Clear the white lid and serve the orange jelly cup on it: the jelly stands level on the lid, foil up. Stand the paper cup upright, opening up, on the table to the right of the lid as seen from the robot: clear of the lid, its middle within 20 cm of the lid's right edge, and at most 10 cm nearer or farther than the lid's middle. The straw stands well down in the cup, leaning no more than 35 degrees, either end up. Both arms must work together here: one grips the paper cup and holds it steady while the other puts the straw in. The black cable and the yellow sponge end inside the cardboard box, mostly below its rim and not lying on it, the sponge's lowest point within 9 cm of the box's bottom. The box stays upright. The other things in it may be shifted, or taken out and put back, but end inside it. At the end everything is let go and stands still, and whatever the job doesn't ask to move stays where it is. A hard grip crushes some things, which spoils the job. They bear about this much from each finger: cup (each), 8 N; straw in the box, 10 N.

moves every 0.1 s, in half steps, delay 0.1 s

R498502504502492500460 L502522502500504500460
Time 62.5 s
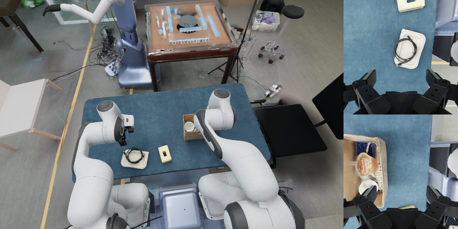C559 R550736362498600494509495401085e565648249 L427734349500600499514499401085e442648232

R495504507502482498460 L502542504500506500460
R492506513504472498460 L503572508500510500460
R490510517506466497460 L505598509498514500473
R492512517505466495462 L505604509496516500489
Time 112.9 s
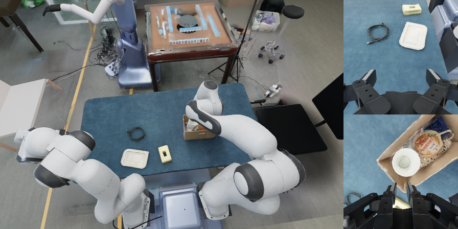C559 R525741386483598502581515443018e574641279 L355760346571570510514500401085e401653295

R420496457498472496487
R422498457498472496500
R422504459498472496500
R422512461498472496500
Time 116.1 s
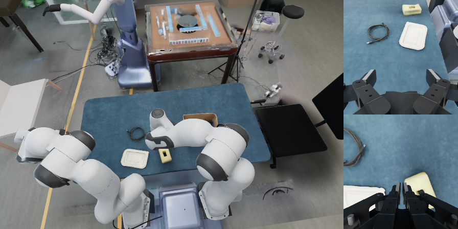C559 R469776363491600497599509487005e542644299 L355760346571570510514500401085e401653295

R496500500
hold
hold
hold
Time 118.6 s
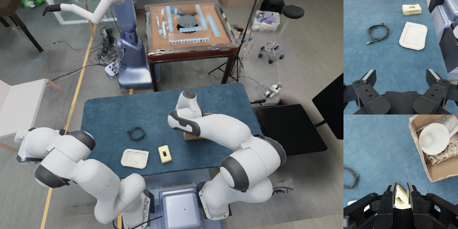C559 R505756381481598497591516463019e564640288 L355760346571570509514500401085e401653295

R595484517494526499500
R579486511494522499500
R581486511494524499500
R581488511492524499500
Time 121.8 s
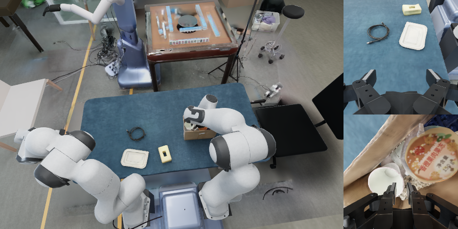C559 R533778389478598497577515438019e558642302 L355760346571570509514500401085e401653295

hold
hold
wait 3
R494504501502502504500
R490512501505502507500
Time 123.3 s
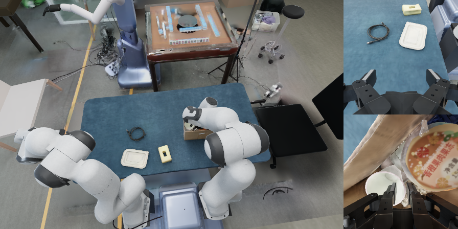C559 R531784390476597499575518437014e554644306 L355760346571570509514500401085e401653295

R496512496
R496510496
R496508496
R496504498
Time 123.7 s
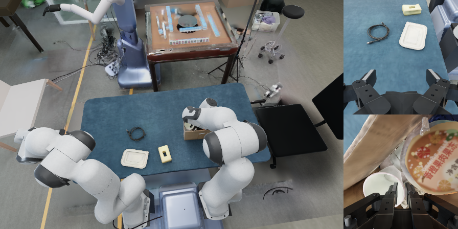C559 R531785390475597499575518437014e553644307 L355760346571570509514500401085e401653295

R496504498502498500492
R496502498502498500492
R496502496502498500493
R496502496
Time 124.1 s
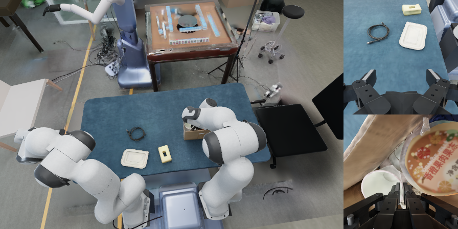C559 R531785390475597499575519437006e553644308 L355760346571570509514500401085e401653295

R501502494
R503502494
R503502494
R502500496
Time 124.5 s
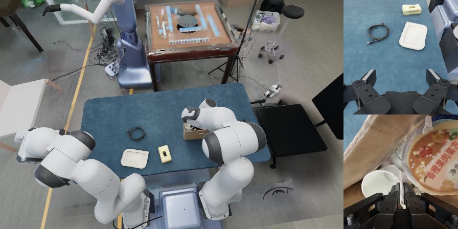C559 R530786390475597500576519438006e553644308 L355760346571570509514500401085e401653295

R502500496
R502500496
R502500496
hold
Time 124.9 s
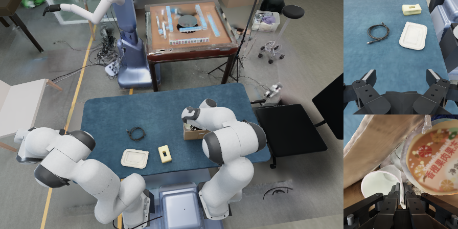C559 R531786390475597499576519437007e553644308 L355760346571570509514500401085e401653295

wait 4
R502496498
R504494498
R506492499
R506488499
R506482499
R508478497
R506478497
R506480497
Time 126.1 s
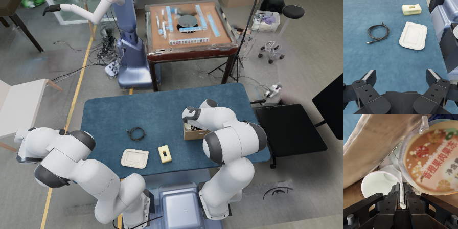C559 R531785390475597500575519437006e553644307 L355760346571570509514500401085e401653295

R504482496
R504484498
R504486498
R504486498
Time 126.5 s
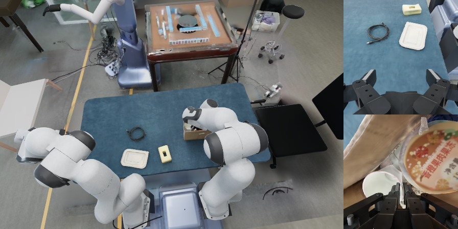C559 R531785389475597500576520438006e554644306 L355760346571570509514500401085e401653295

R504488498
R502490498
R500494498
hold
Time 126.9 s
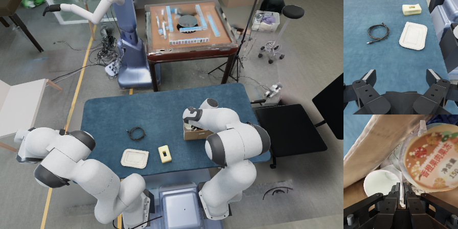C559 R532783389475597500576520438006e555643305 L355760346571570509514500401085e401653295

hold
hold
hold
hold
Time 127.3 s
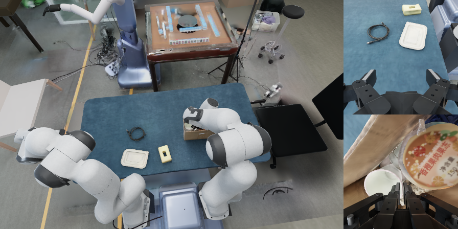C559 R532783389475597500576519437006e555643305 L355760346571570509514500401085e401653295

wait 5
R498504502498500498505
R498506502498500498505
R496512502500500500505
R496516504
R496518504
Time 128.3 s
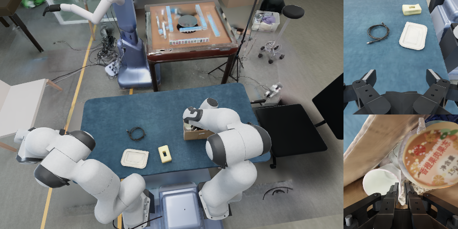C559 R532783389475597499576519437012e555643305 L355760346571570509514500401085e401653295

R495520505
R495520505
R495518505
R495518505500500500494
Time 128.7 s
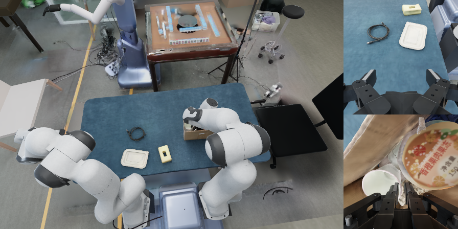C559 R532784389476597499576518437011e555643305 L355760346571570509514500401085e401653295

R494516503502500500494
R494516503502500502495
R494514503
R496514504
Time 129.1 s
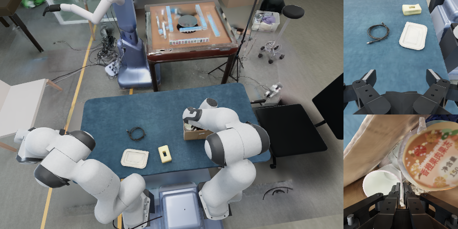C559 R531784389475597499576519437006e554643306 L355760346571570509514500401085e401653295

R498514504
R500514502
R500512502
R500512502
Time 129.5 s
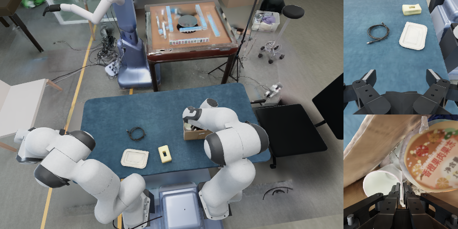C559 R531785389474597499576519438006e554644306 L355760346571570509514500401085e401653295

R500510502
R500508502
R500506502
R500506502
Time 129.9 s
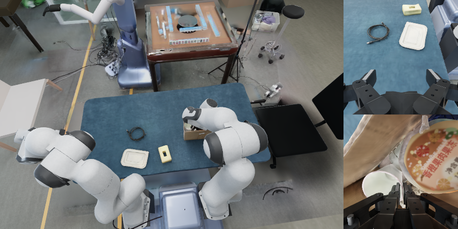C559 R531785389475597499576519438006e553644307 L355760346571570509514500401085e401653295

R500504502
hold
hold
hold
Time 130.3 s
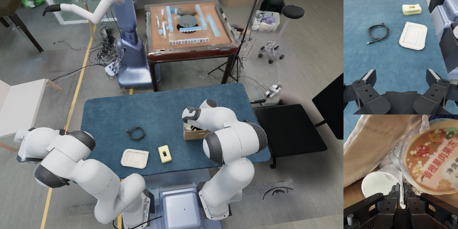C559 R531786389475597499576519438006e553644307 L355760346571570509514500401085e401653295

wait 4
R502496500
R504494500
R506490501
R506486501
R508480499
R508474499
R508474499
R508474499
R508474499
R508474497
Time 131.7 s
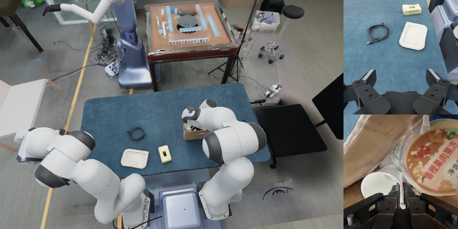C559 R531786389475597499576519438006e553644307 L355760346571570509514500401085e401653295

R508476497
R505478495
R501486490
R501494488
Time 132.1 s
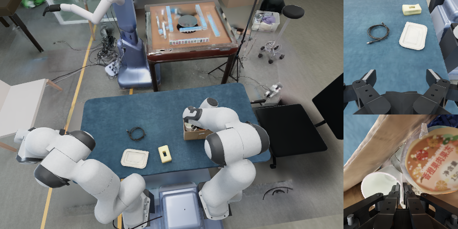C559 R532783390475597500576520438006e555643306 L355760346571570509514500401085e401653295

R499502490
R501506492
R500506496
R500504500
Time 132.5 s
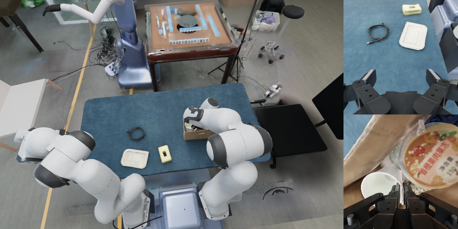C559 R532783389475597499576519438006e556643304 L355760346571570509514500401085e401653295

R500502504
R500502504
R500502504
R500502504
R500502504
R500502504
R500502504
R500502504
R500502504
R500498504
R500492504
R500484504
R502476502
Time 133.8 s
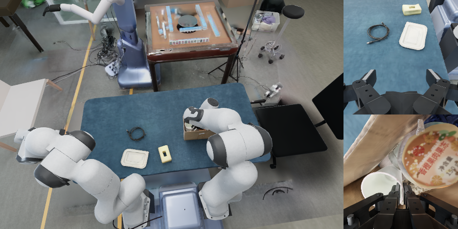C559 R532782389475597499576519438006e556643304 L355760346571570509514500401085e401653295

R502466500
R502460496
R503454492
R505454491
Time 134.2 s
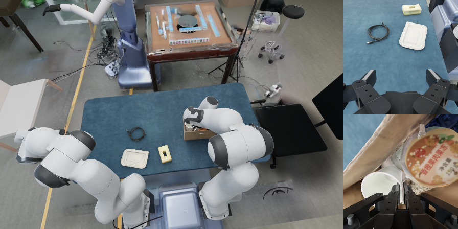C559 R532779390477597500576518438006e557642302 L355760346571570509514500401085e401653295

R505464491
R505474491
R503484488
R503492488
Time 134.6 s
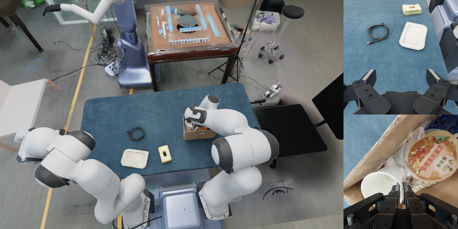C559 R533775390476597500576519438006e560642300 L355760346571570509514500401085e401653295

R503494488
R503494488
R503494488
R503492492
